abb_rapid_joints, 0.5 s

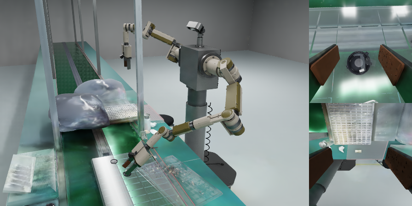R joints 28 39 -102 -67 -108 -125, 423 -376 461, -1 0 -100, -1 -100 0, 84. L joints 38 41 -88 -11 37 -79, 644 391 49, 71 -4 -70, -6 -100 0, 64. Camera 944 1678 924, -32 -88 -34, -94 34 0
T_ROB_R: MoveAbsJ [28.4,38.9,-102.0,-66.6,-107.8,-125.0], vmax, fine, tool0;
T_ROB_R: g_MoveTo 84.0;
T_ROB_L: MoveAbsJ [37.7,41.0,-87.9,-11.2,37.0,-79.3], vmax, fine, tool0;
T_ROB_L: g_MoveTo 63.7;

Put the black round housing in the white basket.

T_ROB_L: MoveAbsJ [39.5,42.3,-85.1,-8.8,35.2,-81.2], vmax, fine, tool0;
T_ROB_L: g_MoveTo 57.2;
